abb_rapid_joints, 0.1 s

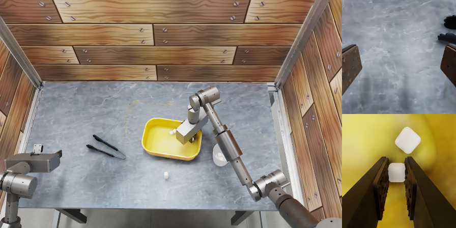R joints 147 -107 -87 -60 10 108 -18, 498 -117 20, -1 -2 -100, 72 -69 0, 14. L joints 93 113 -87 -137 7 94 -11, 373 437 146, 59 -1 -81, 0 -100 1, 78. Camera -34 -44 1188, 49 1 -87, 1 -100 -1
T_ROB_R: MoveAbsJ [146.7,-107.5,-86.8,-60.1,9.9,107.9,-18.0], vmax, fine, tool0;
T_ROB_R: g_MoveTo 13.7;
T_ROB_L: MoveAbsJ [93.0,113.3,-86.7,-137.2,7.3,94.1,-11.0], vmax, fine, tool0;
T_ROB_L: g_MoveTo 78.0;

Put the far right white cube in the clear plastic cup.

T_ROB_R: MoveAbsJ [147.0,-107.4,-86.6,-60.6,9.9,108.9,-17.9], vmax, fine, tool0;
T_ROB_R: g_MoveTo 9.2;
T_ROB_L: MoveAbsJ [93.2,113.2,-87.2,-137.1,6.8,93.8,-10.7], vmax, fine, tool0;
